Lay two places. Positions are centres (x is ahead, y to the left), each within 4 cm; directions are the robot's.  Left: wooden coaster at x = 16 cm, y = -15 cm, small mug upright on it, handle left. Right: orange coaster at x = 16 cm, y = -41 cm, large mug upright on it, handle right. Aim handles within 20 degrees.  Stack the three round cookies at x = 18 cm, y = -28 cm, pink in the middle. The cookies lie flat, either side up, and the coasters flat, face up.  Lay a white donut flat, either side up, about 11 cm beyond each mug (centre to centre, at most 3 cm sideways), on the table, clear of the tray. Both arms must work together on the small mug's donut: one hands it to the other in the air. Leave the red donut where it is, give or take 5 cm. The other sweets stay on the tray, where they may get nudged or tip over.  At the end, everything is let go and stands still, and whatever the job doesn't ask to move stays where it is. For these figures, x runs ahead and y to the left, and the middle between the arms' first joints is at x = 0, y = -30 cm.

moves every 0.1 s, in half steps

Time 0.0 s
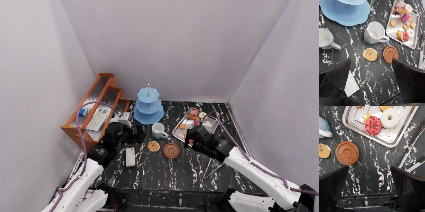C547 R556671330506575566598508481091 L476660341542545579590467471091

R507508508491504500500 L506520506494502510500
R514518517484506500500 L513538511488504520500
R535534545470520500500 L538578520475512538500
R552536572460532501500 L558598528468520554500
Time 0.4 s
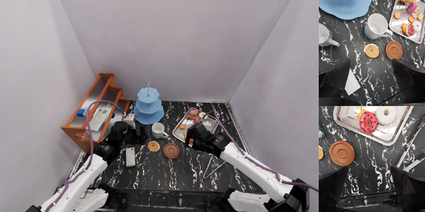C547 R560676333512582556597504474091 L480668342540557572592473470091

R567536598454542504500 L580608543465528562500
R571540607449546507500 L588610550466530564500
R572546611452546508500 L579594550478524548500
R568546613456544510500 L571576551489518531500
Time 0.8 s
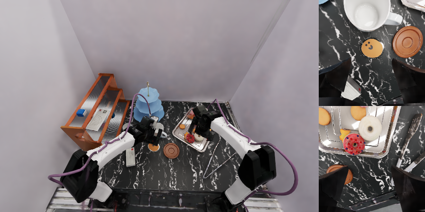C547 R572684352522593530587495450091 L495691348529582549591492459091

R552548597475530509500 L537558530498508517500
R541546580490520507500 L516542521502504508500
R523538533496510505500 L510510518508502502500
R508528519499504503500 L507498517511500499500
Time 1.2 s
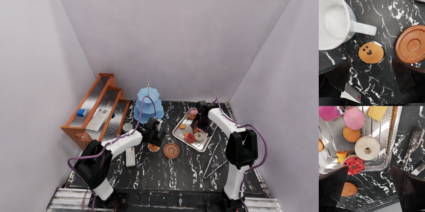C547 R578694362523596517581491442091 L498698349526585546590496456091

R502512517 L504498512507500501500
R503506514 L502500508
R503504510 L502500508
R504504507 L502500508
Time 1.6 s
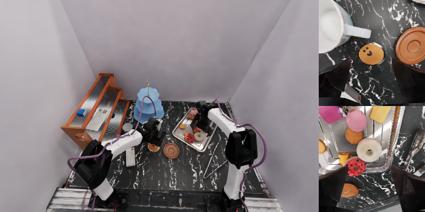C547 R578694363522596518581492442091 L498698350527584547590496457091

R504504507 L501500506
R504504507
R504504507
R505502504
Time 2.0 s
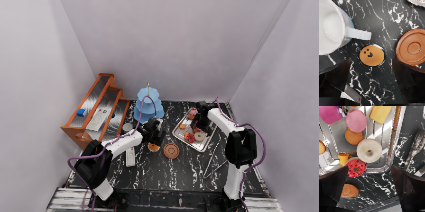C547 R578695363522596518581492442091 L498698351526583549590497456091

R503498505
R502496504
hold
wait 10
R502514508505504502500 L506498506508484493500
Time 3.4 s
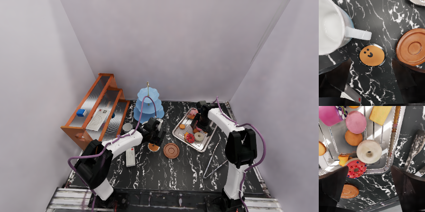C547 R578695364522596518581492441091 L498698351526583549590497456091

R504532516510508501500 L508494511516470487500
R507554512508512502500 L507500505516468487500
R510574501503514501500 L507494501515472485500
R511574494500510500500 L507482508515478485500
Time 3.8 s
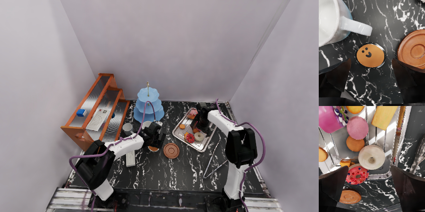C547 R579700366522595521579496439091 L498703348522582553594498465091

R508572493497506499500 L507470512514484488500
R507564492496504497500 L509464516512488489500
R504556491495504498500 L509466516510490490500
R507550487495504498500 L508468514510492490500
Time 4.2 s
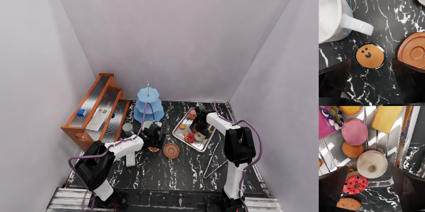C547 R579707366522595521578496438091 L498703349521581555595497468091

R507546483495504498500 L505468513509494491500
R506538481493504499500 L506470511510496493500
R506532481492504498500 L504480507506496494500
R506526485495504498500 L502492504
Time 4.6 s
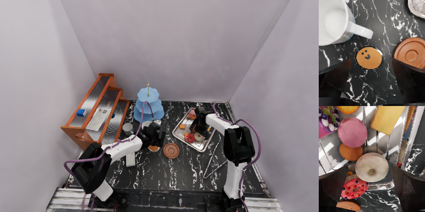C547 R579710366522595520578495438091 L499699350523577559595495470091

R506522485495504498500
R506520485495504498460 L500504500
R507520483495504498460 L500504500
R507520483495504498460 L500504500
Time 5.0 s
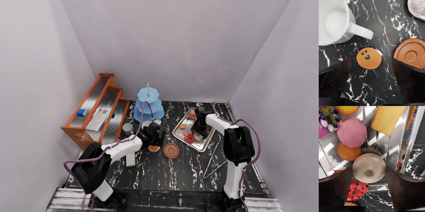C547 R579710366522595521578495438067 L499699350523577559596494471091

R505518484495504498460 L500504500
R505518484495504498460 L500504500
R505518484495502498460 L500504500
R505518484495502498490 L500504500
R505518484495502498490
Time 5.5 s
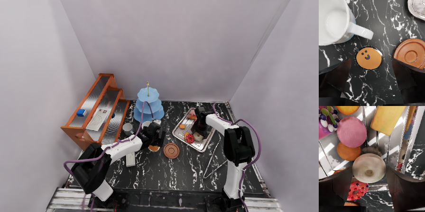C547 R579710366522595521578496438067 L499699350523577559596494471091

R505518484495502498490
R505518484494502497490
R505518484492502498490
R505518484492502498490
R505518484492502498490
R505518484494502497490
R505518484492502498490
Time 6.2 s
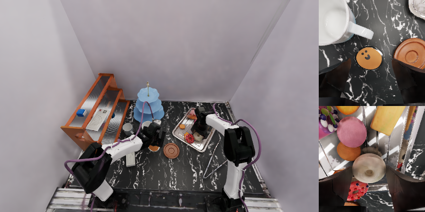C547 R579710366522595521578496438067 L499699350522578559596495471091

R505518484492502498490
R505518484492502498490
R505518484492502498490
R506518485494502497490 L499514498495502503500
R505518484494502497490 L497528495492502507500
R505518484492502498490 L496542493489502508500
R505518484492502498490 L495546491487502509500
R505518484492502498490 L495540491489502508500
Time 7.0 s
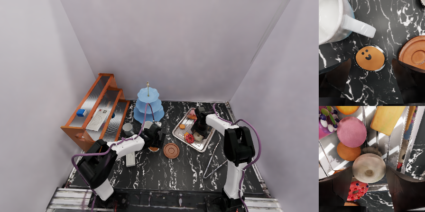C547 R579710366522595521578496437067 L498706349519582555596497471091

R505518484492502498490 L496534493490502507500
R505518484492502498490 L496524493492502507500
R506518485494502497490 L497520495494502506500
R505518484494502497490 L497516495495502503500
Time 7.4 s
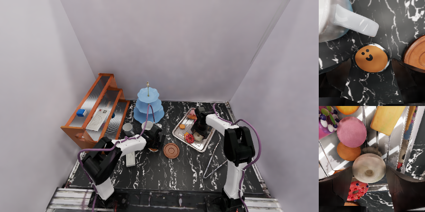C547 R579710366522595521578496437067 L497711348516584552596499471091

R505518484492502498490 L497514495495502503500
R505518484492502498490 L497514495495502503500
R505518484492502498490 L497514495495502503500
R505518484492502498490 L498512496
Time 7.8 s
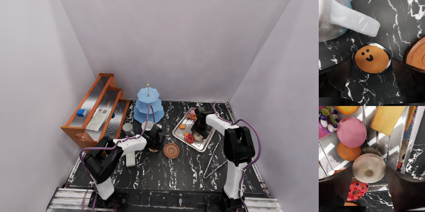C547 R579710366522595521578496437067 L497712348515585551596500471091

R505518484492502498490 L498510496
R505518484492502498490 L498510496
R505518484492502498490 L497510495
R505518484492502498490 L497510495
R505518484492502498490 L497510495
R505518484492502498490 L497510495495500503460
R505518484492502498490 L496510493496500505460
R505518484492502498490 L493510492496500505460
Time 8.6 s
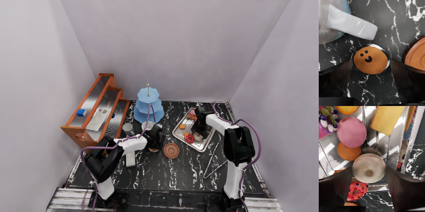C547 R579710366522595521578496437067 L498712349516585550596499471084

R505518484492502498490 L491510491496500505460
R505518484492502498490 L491510491496500505460
R505518484492502498490 L493510490
R505518484492502498490 L493510490
R505518484492502498490 L491510491
R505518484492502498490 L491510491
R505518484492502498490 L491510491
R505518484492502498490 L491510491
R505518484492502498490 L493510490
R505518484492502498490 L493510490
R505518484492502498490 L484494483492498507490
R505518484492502498490 L479480477490498510490
R505518484492502498490 L490452469490500510490
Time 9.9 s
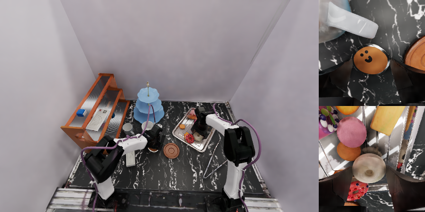C547 R579710366522595521578496437067 L497712348514587548596501471084

R505518484492502498490 L504426466494502506490
R505518484492502498490 L556414447500526500490
R505518484492502498490 L599404431509546491490
R505518484492502498490 L633414410511570487490
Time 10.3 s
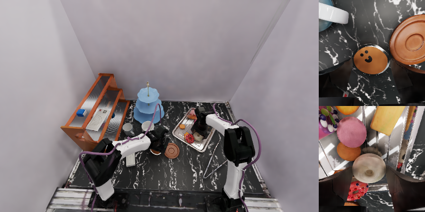C547 R579710366522595521578496437067 L505705339518588543590503457084

R505518484492502498490 L646430396509584486490
R505518484492502498490 L646442392509590486490
R505518484492502498490 L647446393509592486490
R505518484492502498490 L643458398508586485490
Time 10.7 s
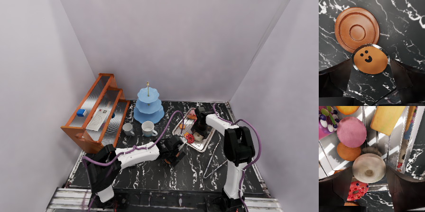C547 R579710366522595521578496437067 L527699321539586532563501422084

R505518484492502498490 L641470403508582485490
R505518484492502498490 L620488424506562485490
R505518484492502498490 L606496440507544483490
R505518484492502498490 L583506464507524483490
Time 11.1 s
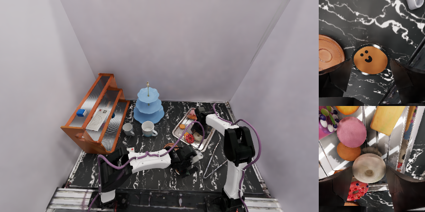C547 R579710366522595521578496437067 L542703308547586518536500407084

R505518484492502498490 L564510479505512484490
R505518484492502498490 L546508493505506484490
R505518484492502498490 L537506501503502485490
R505518484492502498490 L526502502504502486490
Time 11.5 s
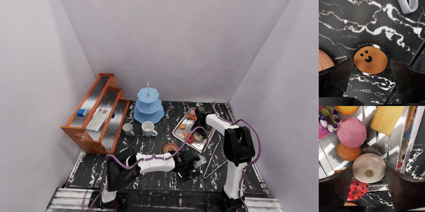C547 R579710366522595521578496437067 L547708307549585517533501406084

R505518484492502498490 L515506499501502490490
R505518484492502498490 L509504495501502493490
R505518484492502498490 L507500496501502493490
R505518484492502498490 L507494496501502493490
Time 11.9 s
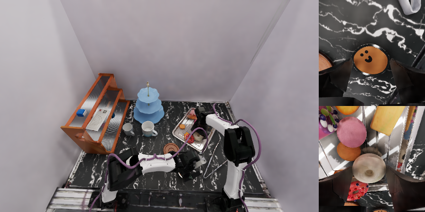C547 R579710366522595521578496437067 L547710307549585518533501406084

R505518484492502498490 L509490495501502490490
R505518484492502498490 L509490495502502492490
R505518484492502498490 L509490495501502493490
R505518484492502498490 L510486497501502493490
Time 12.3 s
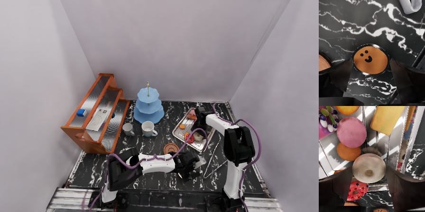C547 R579710366522595521578496437067 L547710306550585518532500405084

R505518484492502498490 L508484498501502493490
R505518484492502498490 L506486499501500493490
R505518484492502498490 L504486498
R505518484492502498490 L502486499
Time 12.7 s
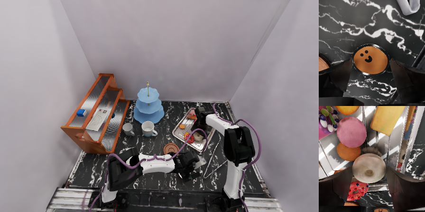C547 R579710366522595521578496437067 L547711306551584517532500405084

R505518484492502498490 L504484500
R505518484492502498490 L503484501
R505518484492502498490 L501492502
R505518484492502498490
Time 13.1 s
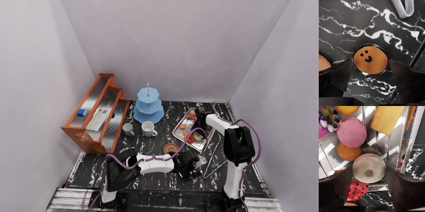C547 R579710366522595521578496437067 L548708306553583518532500405084

R505518484492502498490
R505518484492502498490 L498504501
R505518484492502498490 L498504501
R505518484492502498490 L498504501
R505518484492502498490 L498504501
R505518484492502498490 L498504501
R505518484492502498490
R505518484492502498490
R505518484492502498490
R505518484492502498490
R505518484492502498490 L497512499500500504490
R505518484492502498490 L496520500498500505490
R506516485494502497490 L495524498498500508490
R505516484492502498490 L495530498498500508490
R505518484492502498490 L493534499499500510490
R505518484492500498490 L493534499497500511490
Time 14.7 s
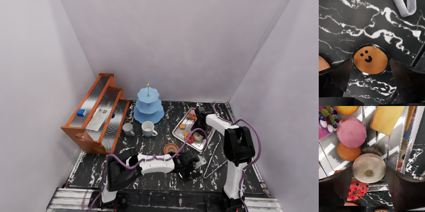C547 R579710366522595521578496437067 L548710306552584517532500405084

R505518484492500498490 L495528498498500508514
R505518484492500498490 L495522498498500505508
R505516484492500498490 L496516500498500505508
R505518484492500498490 L496516500
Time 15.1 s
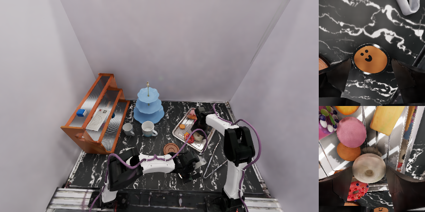C547 R579710366522595521578496437067 L548711306551584517532500405091

R505518484492500498490 L497516499
R505516484492500498490 L497516499
R505516484492500498490 L497514499
R505518484492500498490 L492500498498500505500
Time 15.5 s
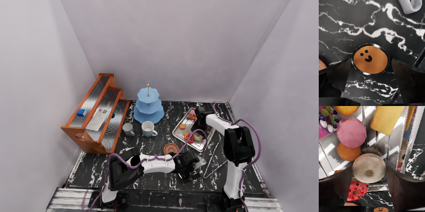C547 R579710366522595521577496437067 L547712306550585517532500405091

R505518484492500498490 L486488496498500508500
R505518484492500498490 L482468496497500511500
R505518484492500498490 L480448497497502511500
R505516484492500498490 L468428524498494508500
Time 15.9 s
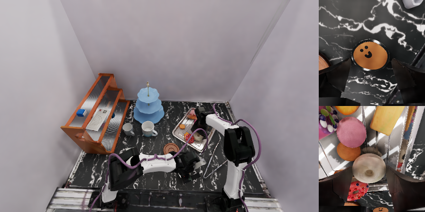C547 R579710366522595521577496437067 L545710305546588515532500405091

R505518484492500498490 L455414547497486506500
R505518484492500498490 L428412586496466509500
R505516484492500498490 L410412619495450512500
R505518484492500498490 L402422635494442515500
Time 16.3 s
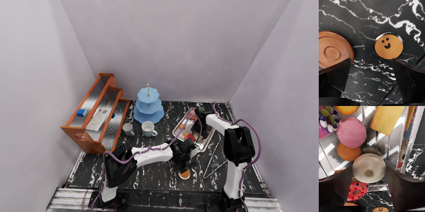C547 R579710366522595521577496437067 L537702319539590519546499411091

R505518484492500498490 L398436635492438515500
R505518484492500498490 L406450626494444515460
R505518484492500498490 L416468618493450513460
R505516484492500498490 L433498595494466510460
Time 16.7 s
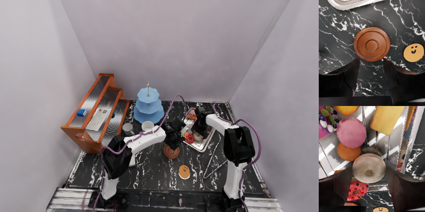C547 R579710366522595521577496437067 L525694341530592526569498427050

R505518484492500498490 L448514576497480506483
R505518484492500498490 L465526540498490505488
R505516484492500498490 L481530515500496504500
R505516484492500498490 L493520504
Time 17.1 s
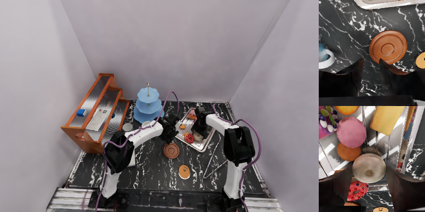C547 R579710366522595521577496437067 L520697348525593527575499433036

R505518484492500498490 L497516499
R505518484492500498490 L497510499
R505518484492500498490 L498506501
R505516484492500498490 L497506499
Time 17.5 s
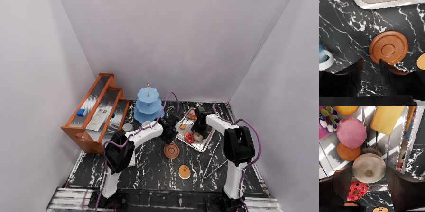C547 R579710366522595521577496437067 L520698348526593527575499433036

R505516484492500498490 L497506499
R505518484492500498490 L497504499
R505516484492500498490
R505516484492500498490
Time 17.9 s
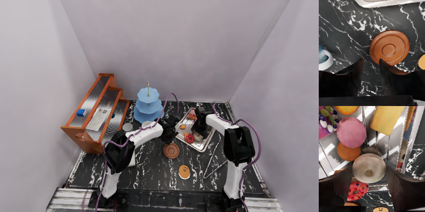C547 R579710366522595521577496437067 L519699348525593527574499433036

R505518484492500498490
R505518484492500498490
R505518484492500498490
R505518484492500498490 L505512504501500497500
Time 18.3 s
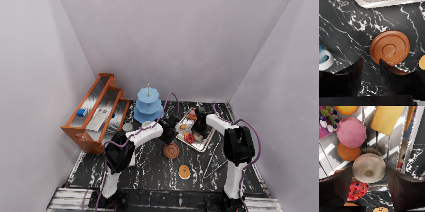C547 R579710366522595521577496437067 L519699348525593527574500433036

R505516484492500498490 L507528510504500495500
R505518484492500498490 L507544508
R505518484492500498490 L505554504
R505516484492500498490 L503548505501500497500
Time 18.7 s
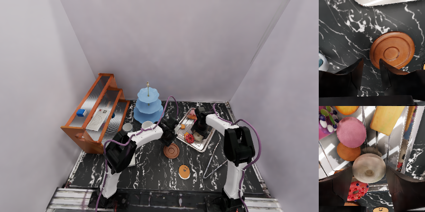C547 R579710366522595521577496437067 L519706347525593528574500433036

R505518484492500498490 L503542505
R505518484492500498490 L502534504500500500500
R505518484492500498490 L500530500
R505516484492500498490 L500520500
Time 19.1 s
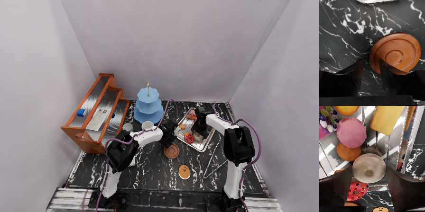C547 R579710366522595521577496437067 L519710347525593528574500433036

R505516484492500498490 L498518501
R505518484492500498490 L496518497
R505518484492500498490 L495518496
R505518484492500498490 L495518496
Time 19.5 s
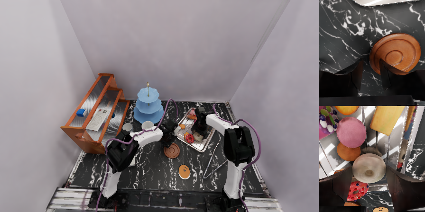C547 R579710366522595521577496437067 L519710348526592529574500433036

R505516484492500498490 L495518496
R505518484492500498490 L493520495495498503464
R505518484492500498490 L493518495495500503464
R505516484492500498490 L491518496496498505478
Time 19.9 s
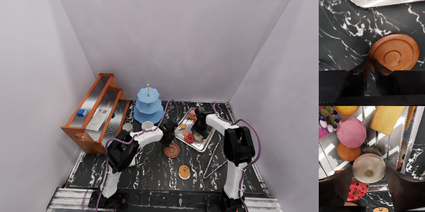C547 R579710366522595521577496437067 L520710348527592529574500433013

R505518484492500498490 L490518494496498505488
R505518484492500498490 L490518494496498505488
R505516484492500498490 L490518494496498505488
R505516484492500498490 L491518496496498505490
R505516484492500498490 L490518494496498505490
R505518484492500498490 L490518494496498505490
R505518484492500498490 L490518494496498505490
R505518484492500498490 L491518496496500505490
R505516484492500498490 L491518496496500505490
R505516484492500498490 L491518496496498505490
R505518484492500498490 L490518494496498505490
R506500474487500498490 L485502490492498507490
R509484461482500496490 L480486484490500510490
R506440456482492496490 L477460478491504509490
R500394459483484498490 L471434472493510508490
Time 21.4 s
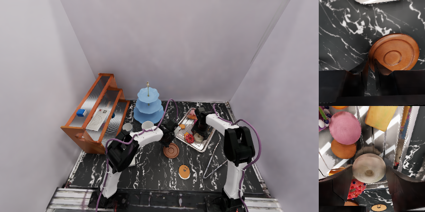C547 R580709362523596515577491437067 L519710347525593527574500432013

R479358470496458500490 L449418452497536504490
R457332484510434506490 L427400433504560498490
R424350464518416508490 L403398409509582491490
R395376448523408508490 L393402399512594484490
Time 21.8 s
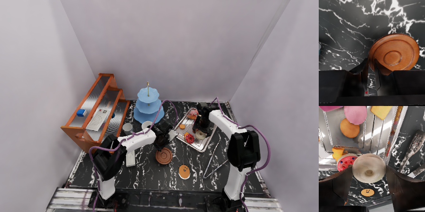C547 R576692359518596521590493456067 L506702336527594520554502416013

R364426430523398508490 L396426404515590481490
R352472416521392505490 L405450408515586481490
R362512422521398505490 L426478426514566483490
R374528436522406506490 L445496444512548484490
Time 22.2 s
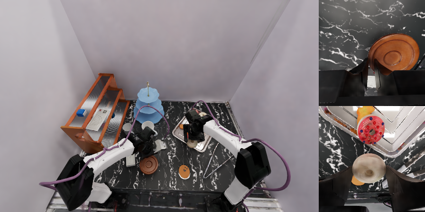C547 R556693343504596529600495503067 L488698322537592513523505403013

R404534461521428509490 L469510464509528486490
R425534479522448511490 L488516482506514485490
R449528498519468510490 L508512498506508485490
R462522505517480511490 L517508507505504484490
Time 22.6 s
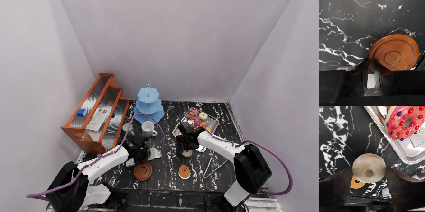C547 R550704335497596529597495524067 L482705317537592510515505401013

R467508515515486510490 L520500507503502485490
R469508514514488509490 L518500504502502487490
R474506512510488506490 L515496503501502488490
R480510504507488505490 L515490503501502488490
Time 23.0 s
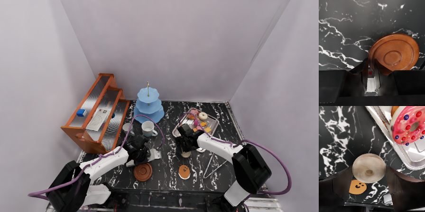C547 R548707336495595532597497525067 L482708317538592511515505401013

R483506502505490504490 L516484505501502488490
R481498503505490504490 L516482505501502488490
R481490506505490504490 L515482503501502488490
R479488507506490503490 L515482503501502488490
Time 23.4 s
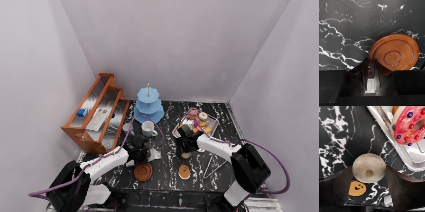C547 R549709335495595532597496525067 L483708317539591511515505401013

R481488506505490504490 L515484503501502490490
R481490506505490504490 L514484504501502493490
R483490507505490504490 L509484504502500495490
R486490508505492504490 L507486505
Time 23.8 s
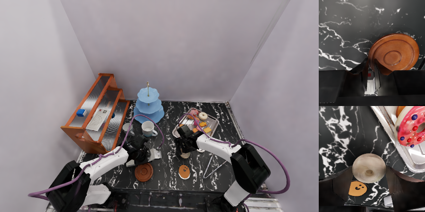C547 R547709335493594532596497528067 L484707317542590509514503401013

R489490506504496503490 L507486508
R494490506 L504488507
R496490505 L503492505
R497492506
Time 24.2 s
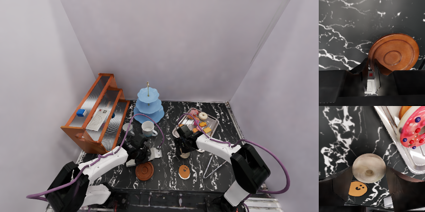C547 R547708335493594532595497530067 L485705318543590511514505401013

R497492506
R498492505 L497502499
R499494503
R501496502 L497502499
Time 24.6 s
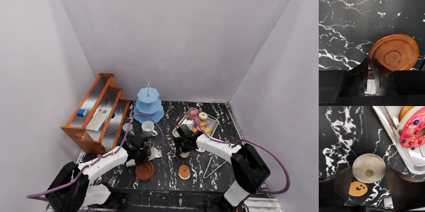C547 R546708336492594533595498530067 L485705318543590511514505401013

L496502497
L496502497
L497502499
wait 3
R504504498499500498490 L497508499498500501490
R503512496496500497490 L496514497497500504490
R504516495 L495520496494500506490
